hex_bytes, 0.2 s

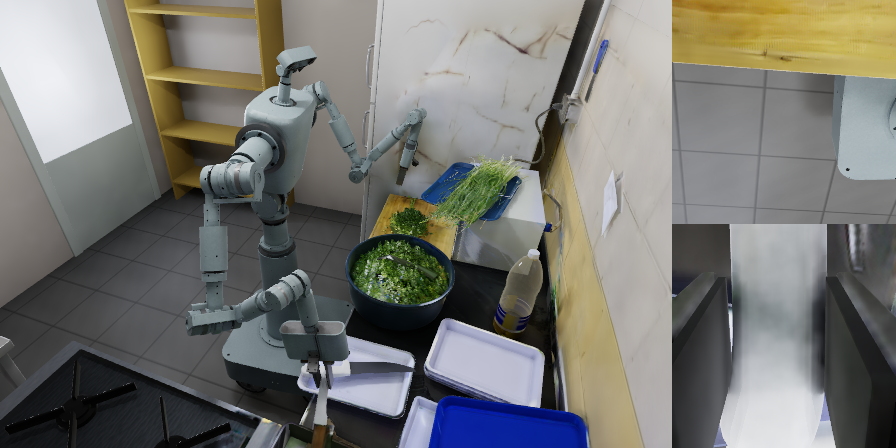R -29 911 624, 17 97 -16, -96 19 20, 24. L 297 870 1649, -17 98 3, -25 -1 -97, 88. Base. Head -17 49. Camera 1045, 0 56 83, 100 0 0

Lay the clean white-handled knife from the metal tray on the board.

5CF6B67488A5791703FFF800800800800800800013800800800800800
